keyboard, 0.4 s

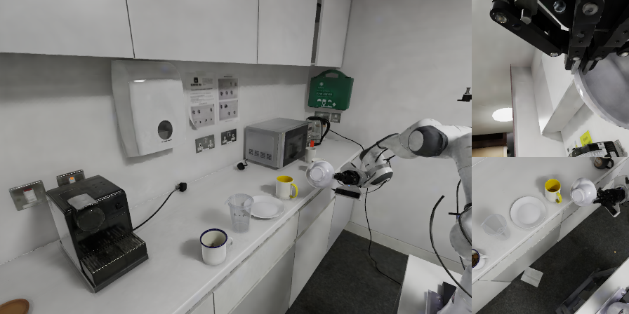R 441 446 940, -83 -29 -48, -54 19 82, 6. Camera 601, 0 35 94, 100 0 0

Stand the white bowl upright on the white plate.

> a34 r7 s30 i13 q2 l10 x6
